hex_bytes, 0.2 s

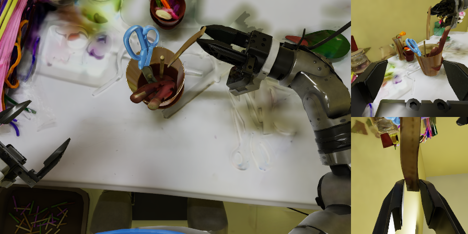R 73 453 184, -94 0 34, -32 -29 -90, 20. L -176 503 53, 70 4 71, 70 19 -69, 80. Camera 704, 6 99 13, 100 -6 0

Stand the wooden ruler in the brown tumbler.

9647DA81D79E80B74BD3080080080080080080006A
